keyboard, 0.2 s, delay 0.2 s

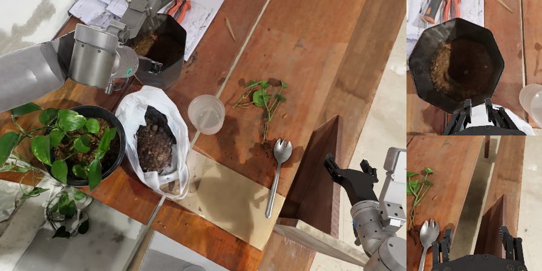R 331 642 139, 13 60 79, 98 3 -19, 72. L -121 583 356, 16 86 49, 93 3 -37, 23. Camera 769, 0 95 30, 100 0 0

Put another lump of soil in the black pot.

L> a2 f9 s28 i1 q4 l1 x1
